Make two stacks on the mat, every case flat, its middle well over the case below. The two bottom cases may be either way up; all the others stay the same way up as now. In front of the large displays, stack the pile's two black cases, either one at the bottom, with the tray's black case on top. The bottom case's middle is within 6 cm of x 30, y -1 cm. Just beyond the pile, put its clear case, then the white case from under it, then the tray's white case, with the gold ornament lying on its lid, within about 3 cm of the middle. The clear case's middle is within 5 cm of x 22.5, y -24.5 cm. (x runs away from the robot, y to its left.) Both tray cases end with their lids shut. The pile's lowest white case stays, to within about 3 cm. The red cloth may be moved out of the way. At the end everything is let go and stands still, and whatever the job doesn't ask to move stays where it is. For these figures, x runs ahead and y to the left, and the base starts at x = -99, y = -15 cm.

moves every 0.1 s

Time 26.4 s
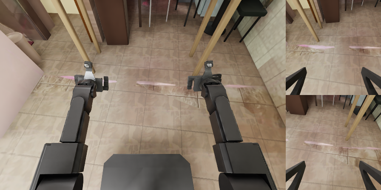C560 R574633351507554584599488499099e581609233 L441633350492555583599512502100e435609233

R500492500e500492500 L500492500e500492500
R501483501e500486501 L498485501e500486500
R501477501e500479501 L498478501e500479500
R501472501e500474501 L498473500e500474500
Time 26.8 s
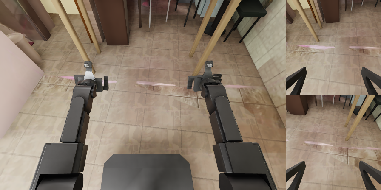C559 R572629354508554584599488499099e579605236 L440629353492555583599512502100e434605236

R500468501e500469501 L499469500e500469500
R501464501e500466501 L500466500e500466500
R500460501e500462500 L500461501e500462500
R500457502e500458500 L500459502e501458500
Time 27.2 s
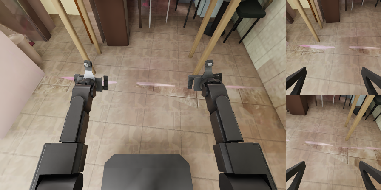C560 R572629353507555583599488500099e579606236 L439629352491556583599512503100e434606235

R501457502e499454500 L499458501e501454500
R500458502e498450500 L500458501e501450499
R499458501e497447499 L500458502e502446500
R499457502e497443499 L500458502e503443499
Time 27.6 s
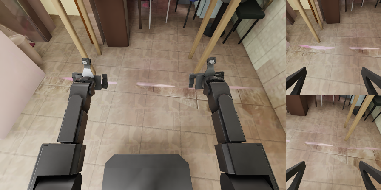C561 R574627352507555583599488499099e582608235 L441627351491556582599512503100e435607234

R499456502e496439499 L500458502e505439499
R499456503e494435499 L500456503e506435499
R499462503e493439499 L501463503e507439499
R499469504e492442499 L500469504e508442499
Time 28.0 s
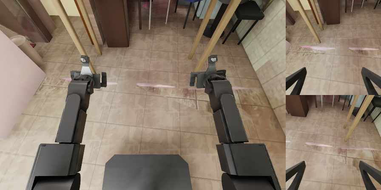C560 R570624350507555583599488499099e579607233 L437624349491555583599512503100e430607232

R499468503e492438499 L500469502e508438498
R499471502e492441499 L500472502e508441498
R499467503e492437499 L500467502e508437499
R499470502e492440499 L500471502e508440498
